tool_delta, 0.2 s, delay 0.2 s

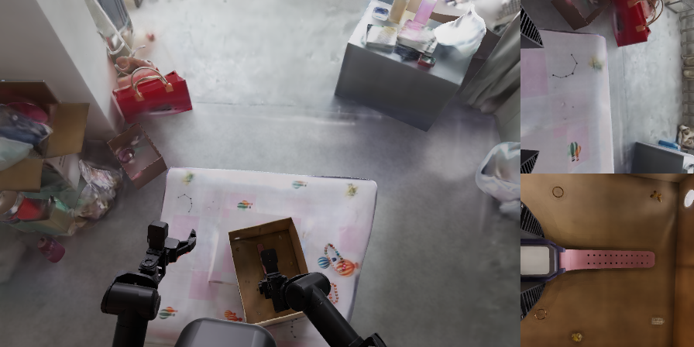R 57 1375 272, -8 95 31, 97 0 26, 42. L -243 1197 413, 19 58 79, 98 -2 -22, 94. Camera 1401, 1 89 45, 100 -1 0

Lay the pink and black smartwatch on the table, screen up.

R525488423500506500458
